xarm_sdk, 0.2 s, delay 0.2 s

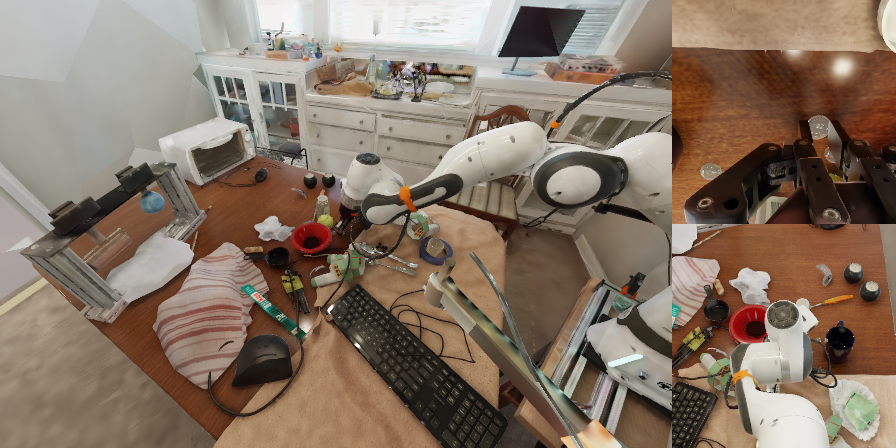R 780 279 14, 24 7 -97, -30 95 0, 20. Camera 255 718 677, 58 -45 -68, -62 -79 0
arm.set_servo_cartesian([779.6, 279.1, 14.2, -179.8, 14.4, -162.3])
arm.set_gripper_position(193)

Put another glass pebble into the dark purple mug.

arm.set_servo_cartesian([779.8, 276.6, 29.3, -180.0, 14.3, -162.1])
arm.set_gripper_position(0)
